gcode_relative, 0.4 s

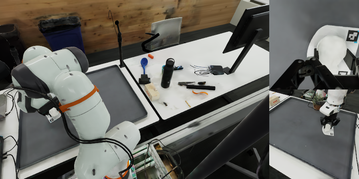R 528 268 21, -1 0 -100, -38 92 0, 50. Camera -209 6 879, 61 -29 -74, -42 -91 1

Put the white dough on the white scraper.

G91 G1 X0.1 Y-0.1 Z0.5 A0.0 B0.0 C0.0 S9.8
